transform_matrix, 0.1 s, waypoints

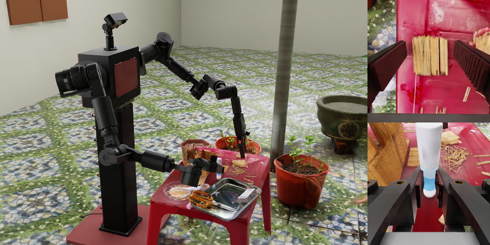R 536 -83 47, 4 86 -50, 100 -5 0, 14. L 598 206 17, 20 2 -98, 8 -100 0, 66. Camera 939 -1676 886, -32 88 -34, 94 34 0
right matrix: 0.022 0.999 0.045 0.536 0.501 -0.050 0.864 -0.083 0.865 0.003 -0.501 0.047; gripper: 0.014
left matrix: 0.977 0.081 0.196 0.598 0.079 -0.997 0.015 0.206 0.197 0.001 -0.980 0.017; gripper: 0.066

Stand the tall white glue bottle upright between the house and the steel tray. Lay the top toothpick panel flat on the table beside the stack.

right matrix: 0.022 0.999 0.044 0.536 0.502 -0.049 0.864 -0.083 0.865 0.003 -0.502 0.047; gripper: 0.007
left matrix: 0.977 0.076 0.201 0.598 0.074 -0.997 0.020 0.206 0.201 -0.004 -0.979 0.036
